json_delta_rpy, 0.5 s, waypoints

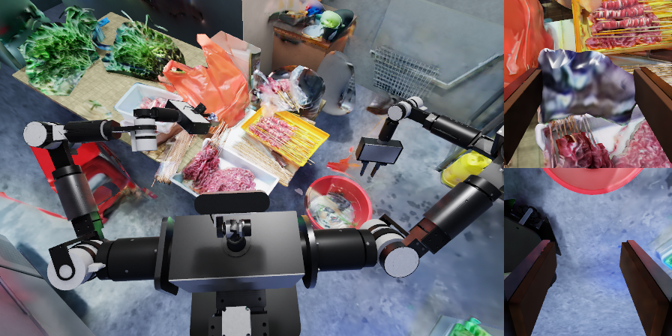R 336 -531 92, -26 5 -97, -17 -98 0, 36. L 489 89 283, 49 -55 -68, -75 -66 0, 49. Camera -184 -32 1048, 51 -2 -86, -5 -100 0

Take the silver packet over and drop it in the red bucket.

{"right": {"position": {"x": 0.0, "y": -0.1, "z": 0.1}, "grip": 0.49}, "left": {"position": {"x": -10.6, "y": -24.6, "z": 25.9}, "rotation": {"roll": -4.8, "pitch": -4.3, "yaw": -17.1}, "grip": 0.51}}
